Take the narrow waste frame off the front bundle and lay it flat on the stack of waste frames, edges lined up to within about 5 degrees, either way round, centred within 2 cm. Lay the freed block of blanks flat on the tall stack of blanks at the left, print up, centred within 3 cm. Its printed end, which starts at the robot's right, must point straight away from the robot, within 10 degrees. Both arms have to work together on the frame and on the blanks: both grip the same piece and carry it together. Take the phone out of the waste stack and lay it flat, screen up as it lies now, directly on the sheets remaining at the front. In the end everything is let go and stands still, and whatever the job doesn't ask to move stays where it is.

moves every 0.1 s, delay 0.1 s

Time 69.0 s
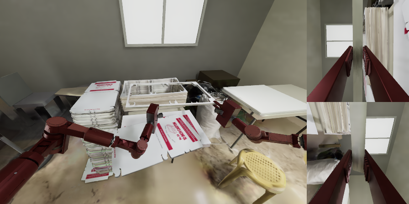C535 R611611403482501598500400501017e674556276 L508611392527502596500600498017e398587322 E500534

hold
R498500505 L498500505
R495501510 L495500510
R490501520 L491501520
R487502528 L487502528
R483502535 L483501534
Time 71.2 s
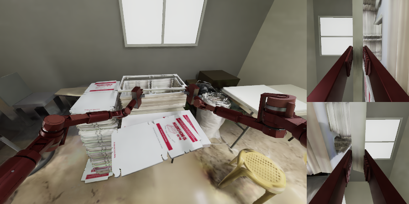C535 R578618473479501598499400501017e617578319 L475618460525502597501600498017e398585323 E500534

R499513500 L501513500
R500510500 L500509500499500500490
R500507500 L500506500
R501504500 L500503500
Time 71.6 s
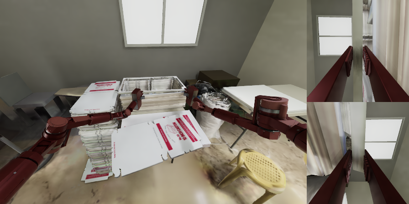C535 R578623473480503598500400503017e615580319 L475623460525503597500600497017e399587322 E500534

hold
hold
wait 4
R500499500
R500498498499500500514
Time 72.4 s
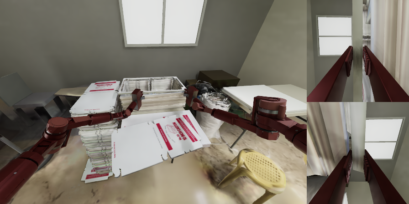C535 R578624473480503598500400503017e615580319 L475623460525503597500600497017e399588322 E500534

R501498496499500499506
R502498490500500500505
R504498484
R505499477 L500500500499500501490
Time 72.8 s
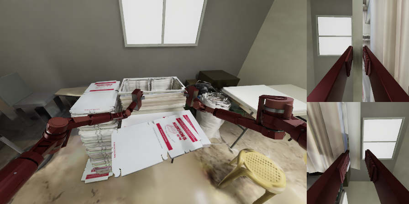C535 R578622469480503598500400503030e621578318 L475623460525503597501600496017e399587322 E500534

R505499472
R499502463 L500498501497500501514
R498503457 L501498501495500502500
R490506448500502500510 L501498502490500503506
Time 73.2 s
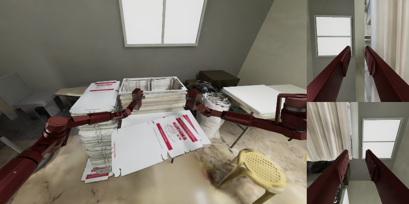C535 R577622454480502598500400503030e634573314 L476623460525508597499600492031e399583323 E500534

R484508441500502500510 L501498502486501504500
R482510438500502500509 L501496502481500504508
R477510435500501500507 L501496503477500505508
R476511435500501501509 L502495501480500504507
